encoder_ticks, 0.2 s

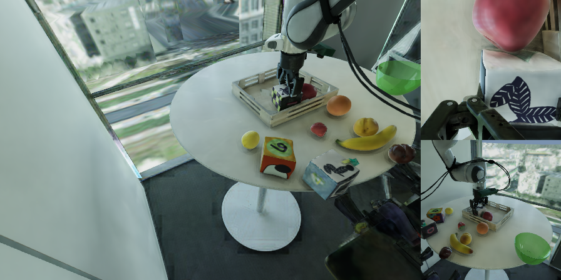R joints -10 38 14 -103 -13 139 -64, 651 34 59, -1 0 -100, -97 24 0, 70. Camera 156 509 496, 68 -22 -70, -41 -91 -12
1934,2483,2204,877,1897,3628,1321,70

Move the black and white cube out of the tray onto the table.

1938,2474,2206,867,1898,3629,1327,30
